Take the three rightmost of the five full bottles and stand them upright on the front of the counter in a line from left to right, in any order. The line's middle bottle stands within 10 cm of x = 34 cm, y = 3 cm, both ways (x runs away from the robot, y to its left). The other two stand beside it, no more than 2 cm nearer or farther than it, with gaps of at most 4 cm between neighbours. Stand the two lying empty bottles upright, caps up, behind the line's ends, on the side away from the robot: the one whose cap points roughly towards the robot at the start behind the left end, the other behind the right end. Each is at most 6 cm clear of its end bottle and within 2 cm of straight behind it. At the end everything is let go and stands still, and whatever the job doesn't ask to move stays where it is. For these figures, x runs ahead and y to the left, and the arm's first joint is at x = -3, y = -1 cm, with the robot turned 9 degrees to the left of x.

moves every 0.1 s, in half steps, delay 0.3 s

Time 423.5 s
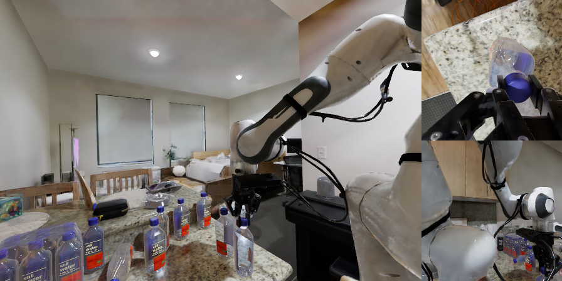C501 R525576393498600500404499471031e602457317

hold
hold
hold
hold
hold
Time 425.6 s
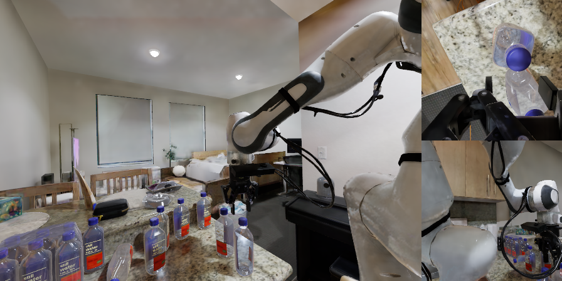C501 R523568401500600503404501473056e598456320

R444494590
R444494592
R444494592
R444494592
R444494592
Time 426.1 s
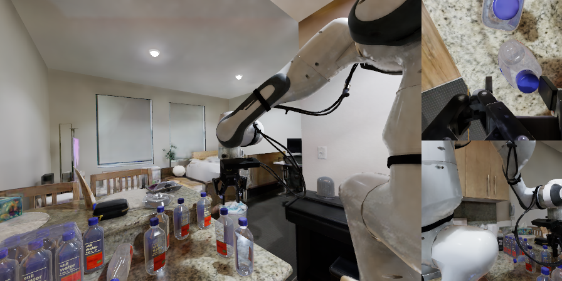C501 R515566416500600501404500473056e583454328

R446492592
R446492592
R448494594
R448494594
R451496597
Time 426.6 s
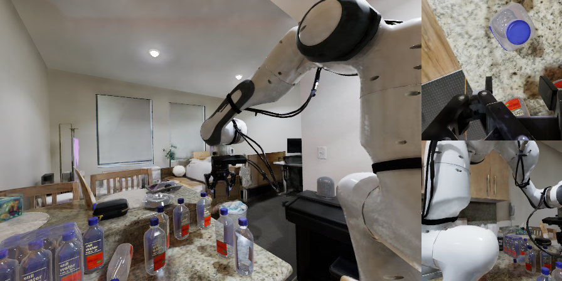C501 R506564431500600501404500473056e564456334

R453496599
R453498601
R453498599
R464502576
R467502568
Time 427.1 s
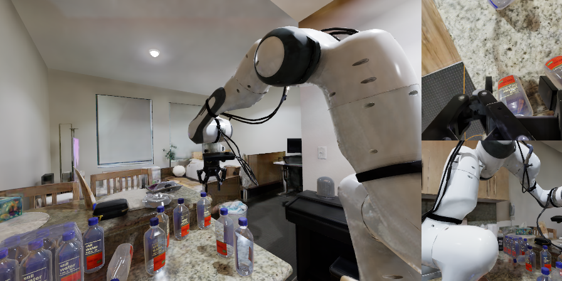C501 R498562446501600501404501473056e546462340

R470500561
R470496559497498506500
R475496551497498508500
R478498546497498508500
R481498540497498508500
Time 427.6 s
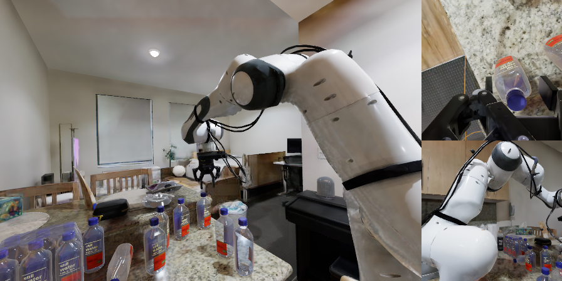C501 R493562456503600501404503472056e536470347

R483498536497498508500
R484498534497498508500
R486498532497498510500
R486498532497498510500e504518533
R488498529497498510500
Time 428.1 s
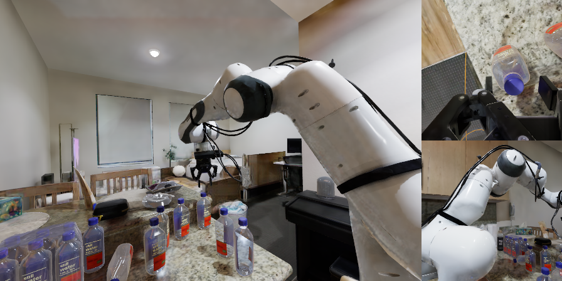C501 R490562462504600501404504473056e533475351

R491498523497498510500
R496496518497498510500
R496496514497498510500
R497496512497498510500
R499496510499498508500
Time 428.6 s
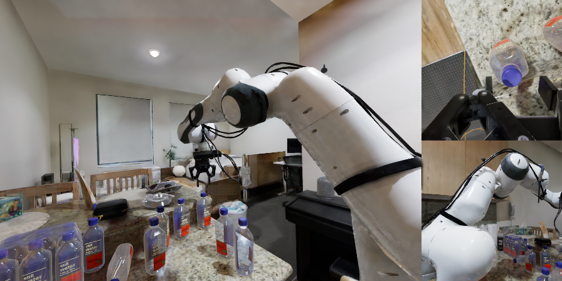C501 R488562464504600501404504472056e532477354

R499498506
hold
R496500499
hold
hold
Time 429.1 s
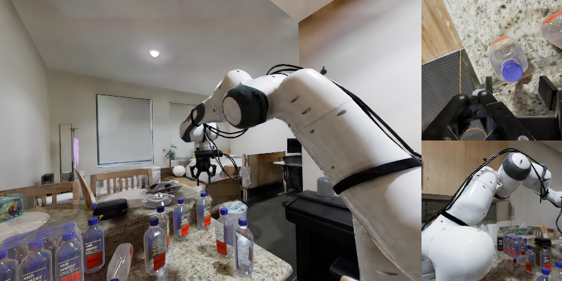C501 R488562466500600500404500471056e533477356

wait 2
R500518502
R499538504
R497552506
R499560508
R501558508
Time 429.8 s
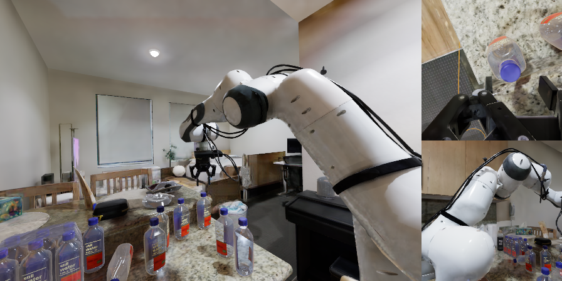C501 R488563466500600500404500471056e532478356

R501542506
R502534502
R502526502
R502526500
R504526501
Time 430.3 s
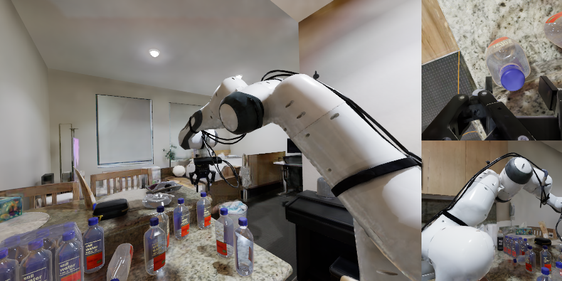C501 R487571467501600499404500471056e531481357

R504528501
R504528501
R504522501
R502516500
R502512498
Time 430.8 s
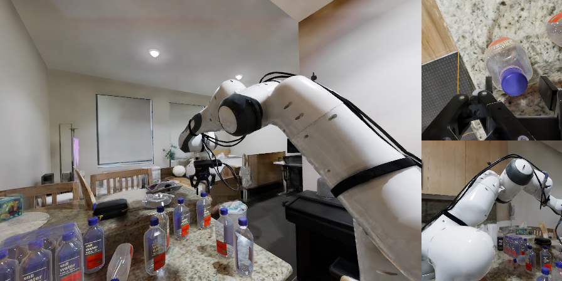C501 R487574467500600499404500471056e530481358

R502508498
R502508498
R502508498
R502506498500502502460
R502504496500502500460
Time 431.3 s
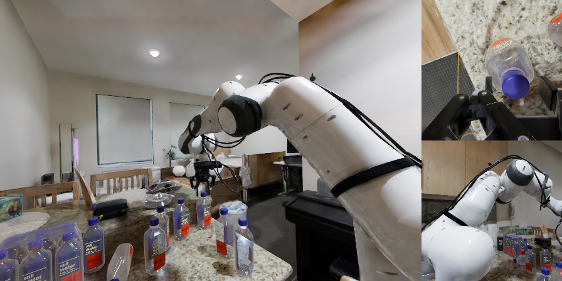C501 R487576467500600500404500471056e530482358

R502500496500500500460
R500498498500500500460
R500496498500500500465
R501496496500500500469
R501496496500500500470
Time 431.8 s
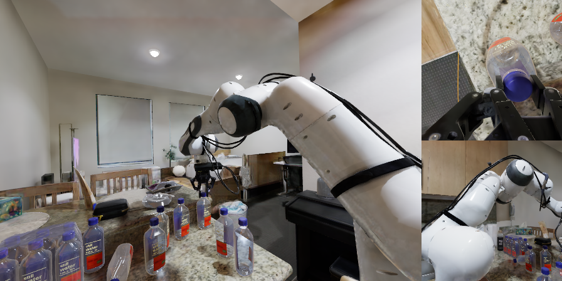C501 R487577467500600500404500472031e530482358

R501496496500500500470
R500496498
R500496498
R500498498
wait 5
R500474498
R500452498
R499436478
R500426456
R503436428
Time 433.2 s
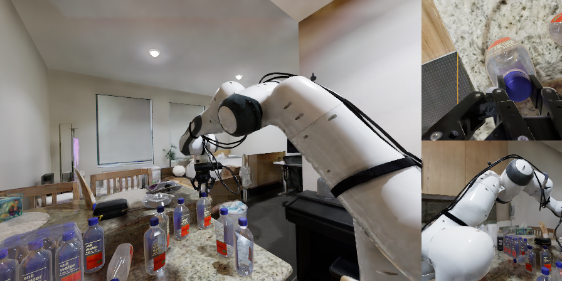C501 R487576467499600500404499472030e530480357

R506452408
R507470396499504496490
R507482396501506496490
R509488400502506498490
R510488405504506499490
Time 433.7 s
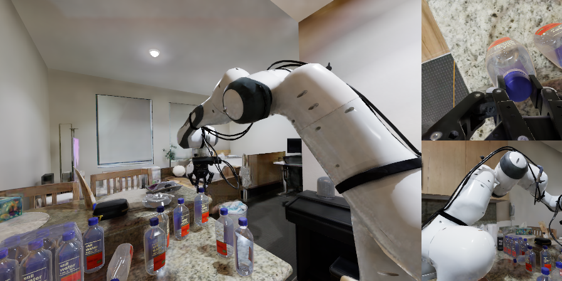C501 R485568456499600499405499469030e534473350

R512486407504506499490
R512484409504506501490
R512482409506506501490
R511482411506506501490
R511480411506506501490
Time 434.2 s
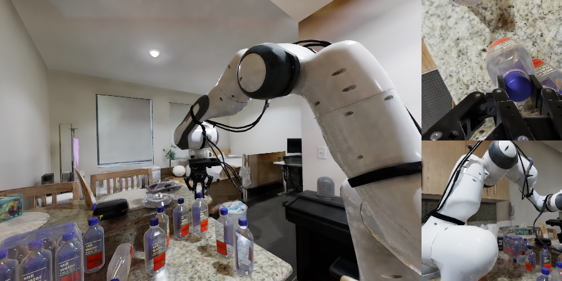C501 R484569436501600498405500469030e542464340

R511480413504506502490
R515480415506506503490
R520480418505506505490
R526480419505506505490
R531478417503508504490
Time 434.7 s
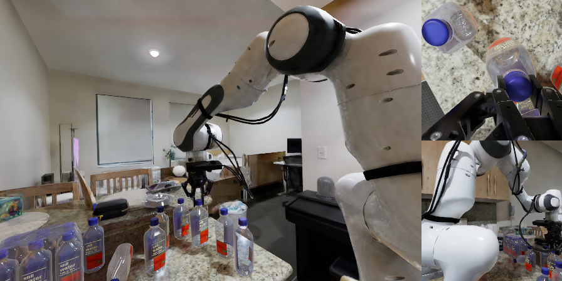C501 R485570417502600498405501469030e554458333

R538478422503508504490
R542478425505508505490
R549478432505508505490
R556478437505508505490
R562480441505508507490
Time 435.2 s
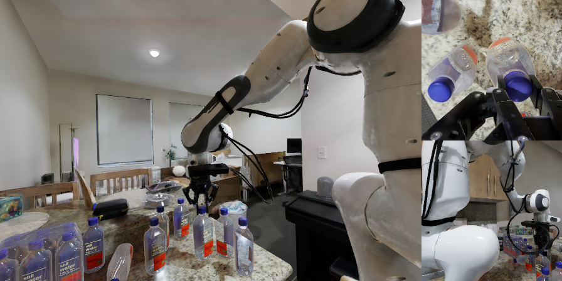C501 R491570400502600498405501469030e571454329

R567480448505508507490
R550480470505508505490e583508466
R545484478505508505490e571510465
R540488483506508503490
R538494489506510503490
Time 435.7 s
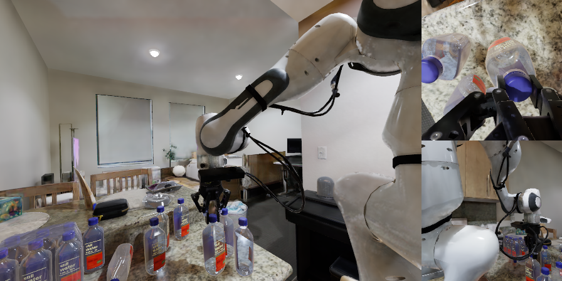C501 R501571385501600497405501468030e588454325

R529492498506510503490
R517498508508510503490
R510502519508510503490
R505506525508510501490
R503506527506510501490
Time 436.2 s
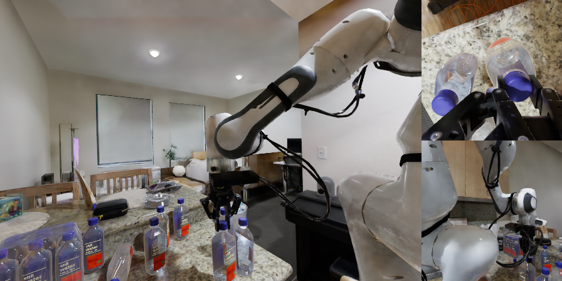C501 R507573378500600497405499468030e597456321

R502506529506510499490
R500504532506510499490
R500502534506510499490
R499500538506510499490
R499500540506510499490
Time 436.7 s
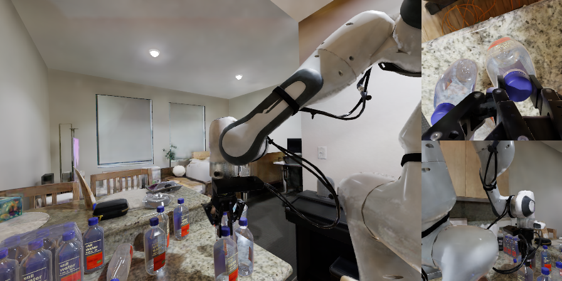C501 R508576376499600497405498468030e598456320

R499500540506510499490
R499500540506510499490
R501500538506510497490
R501500538506510497490
R501500538506510497490
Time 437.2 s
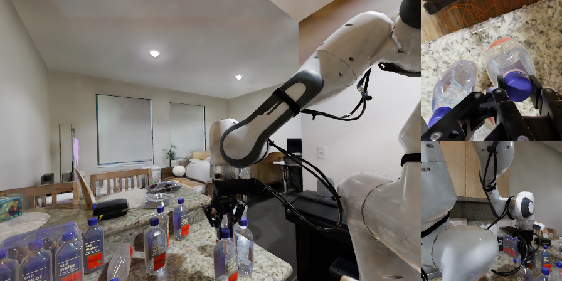C501 R508577376499600498405498468030e598456320

R501500538506508497490
R501500538506508497490
R502500534504508497490
R502500529502506496490
R501500520
R500500512
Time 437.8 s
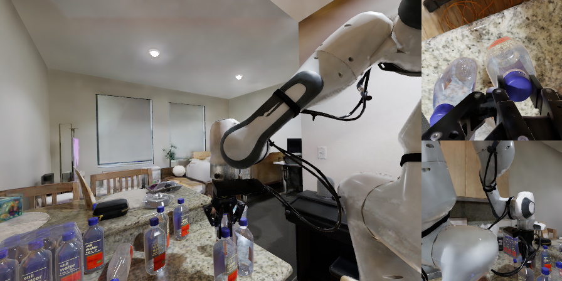C501 R508577378498600500405498470030e597456321

hold
hold
R501500494
R501500494
R501500494
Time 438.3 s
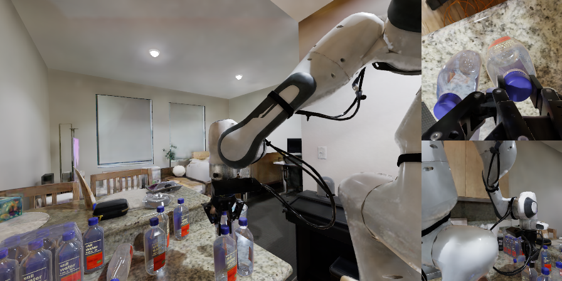C501 R508577382500600501404500472030e595455321

R501498494498500500525
R501498494498500500525
R501498494498500500525
R501498494498500500518
R499476496498500500510
R496454499
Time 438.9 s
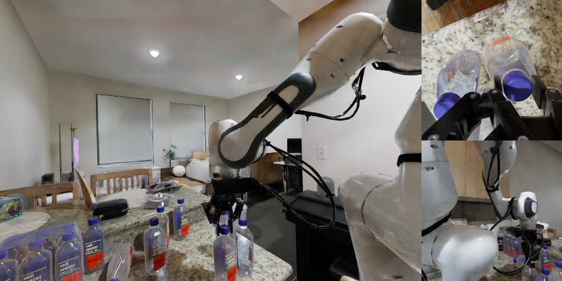C501 R508577382500600501404500472046e595455321

R479442522
R463436538
R449452554
R440472563
R435490570494496499500
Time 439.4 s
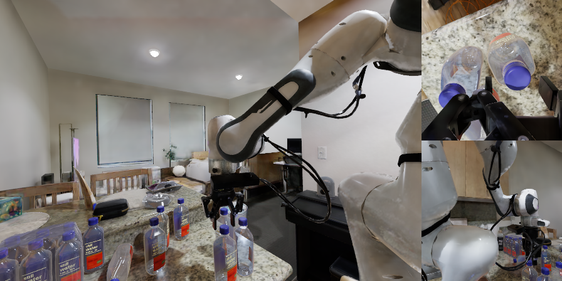C501 R507571385500600502404501473056e594455322

R432500576494496497500
R427504579496496498500
R425504583496496498500
R425504585
R424504587
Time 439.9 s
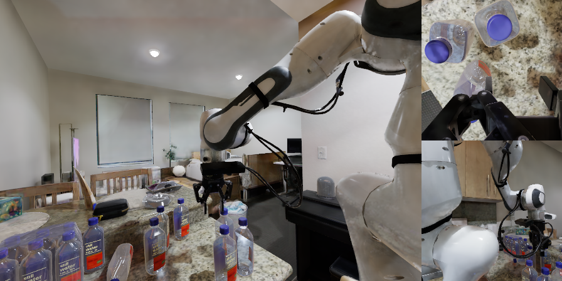C501 R498566397499600502404500474056e583454326

R424504587
R425504585496496498500
R425502585496496498500
R427502585496496499500
R427504585496496499500
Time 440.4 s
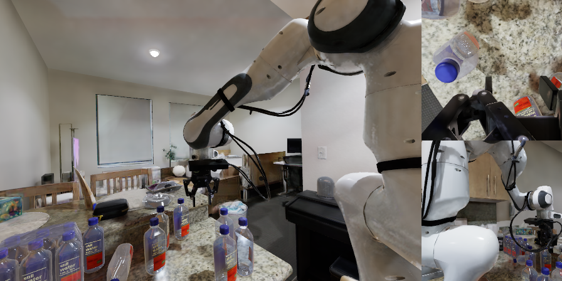C501 R487566412499600502403500474056e564455331

R430504588496496499500
R432506592
R432506590496496499500
R445508568496496499500
R448510560496496501500
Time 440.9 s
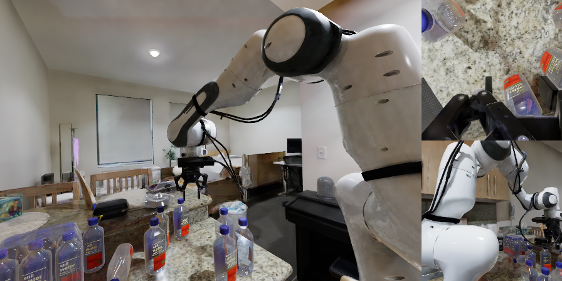C501 R475564426500600502404500474056e546461335

R451508550496496501500
R454506549494496503500
R458506541494496503500
R463506538493496505500
R468508532493496505500
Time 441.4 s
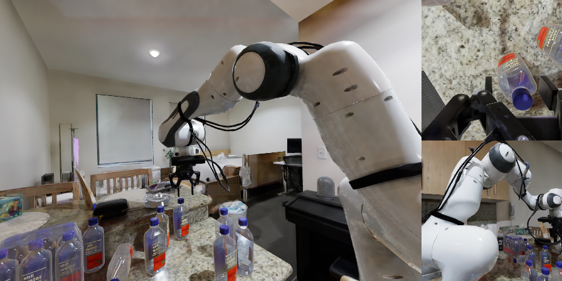C501 R468564437502600503404503474056e535468340

R470508526493496505500
R473506523495496505500
R475506521495496505500
R475506519493496505500
R475506519493496505500
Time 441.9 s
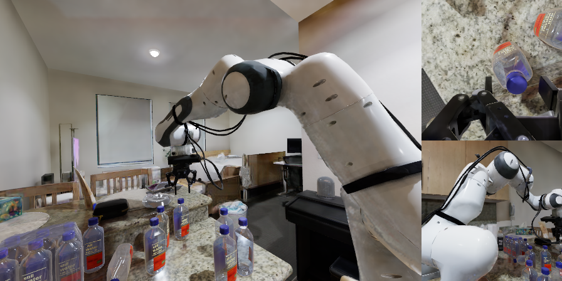C501 R464564443502600503404503474056e530473344

R480508516493496505500
R482508512493496505500
R485508506493496507500
R488508502493496507500
R488506502493496507500
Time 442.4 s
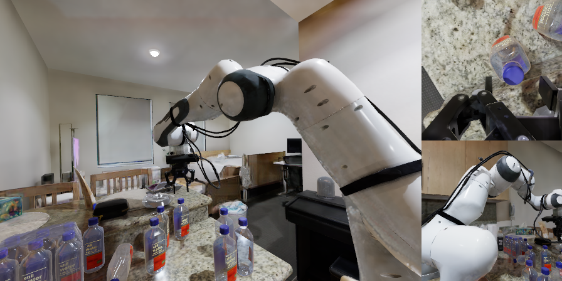C501 R462564445503600503404504473056e528475346

R490506501493496507500
R492506503495498505500
R496504503
R496502501
hold
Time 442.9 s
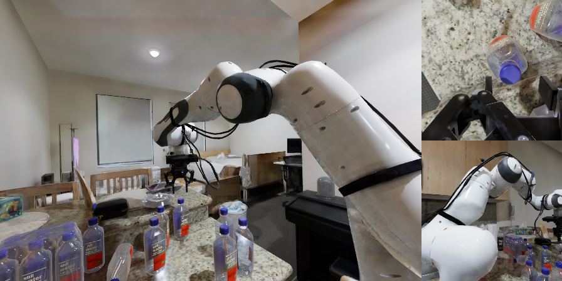C501 R461565445501600501404501472056e527476347

hold
hold
hold
hold
hold
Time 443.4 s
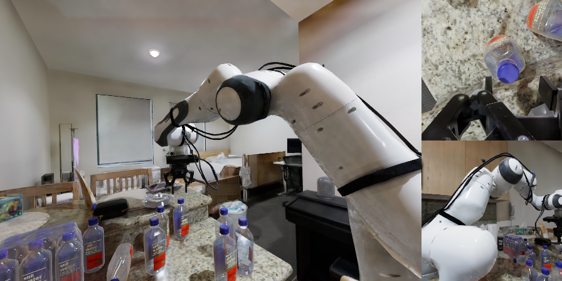C501 R460565446500600500404500472056e527477348

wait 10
R506518501
R508534501
R508546503
R505540505
R499538506
R497532508
R495530505
R493530505503498504500
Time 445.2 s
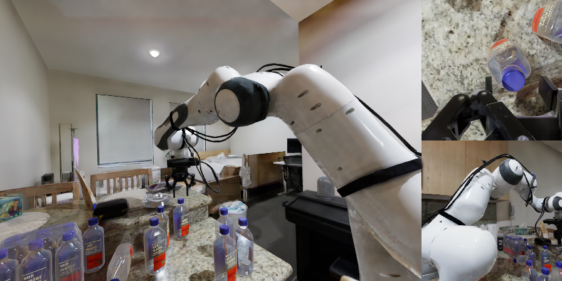C501 R462570445502600499404502472056e526478348

R493530505503498504500
R492530503503498506500
R492528503501496506500
R492522503501496506500
R492516503501496506500
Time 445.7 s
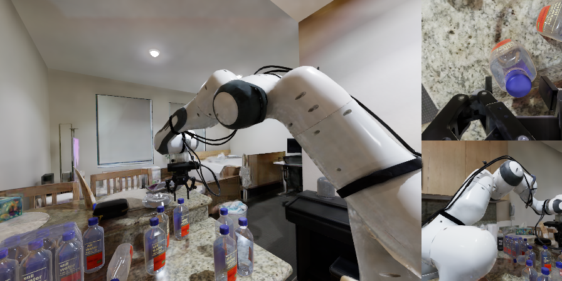C501 R463574446503600499404502473056e525479349

R491512505503496506500
R491510505503496506500
R492510503503496506500
R492510503501496506500
R494508501501498504460
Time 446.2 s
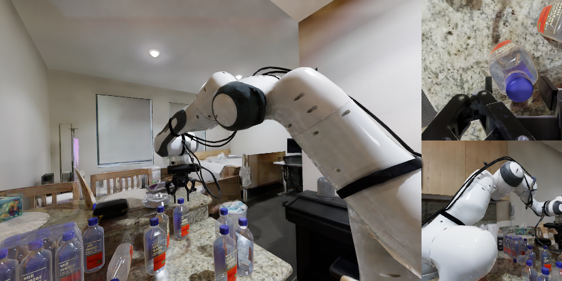C501 R463576446502600499404502473056e525479349

R498504500500498502460
R500500500500500502460
R500498500500500502460
R500498498500500502465
R500498498500500500468
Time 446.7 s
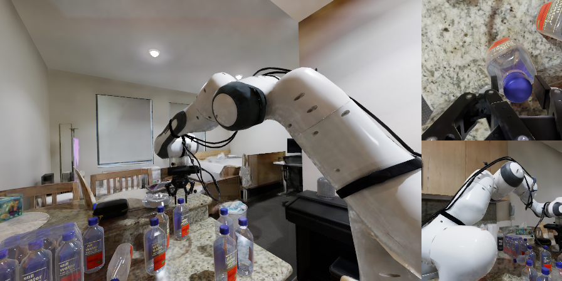C501 R462577446500600500404500471035e525479349

R500498498500500500469
R502498498500500500469
hold
hold
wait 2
R500476498
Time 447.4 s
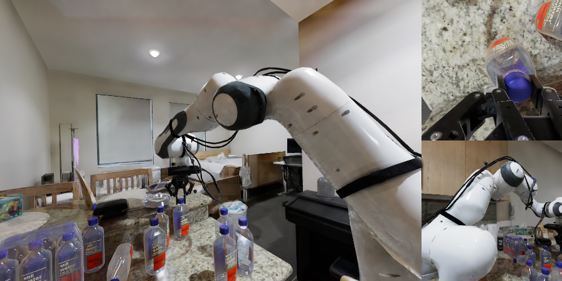C501 R462577446500600500404500471031e526479349

R500454498
R509438479
R515422460
R526430435
R537442414
R543460401501502494490
R547472399501504494490
R545480403504506497490
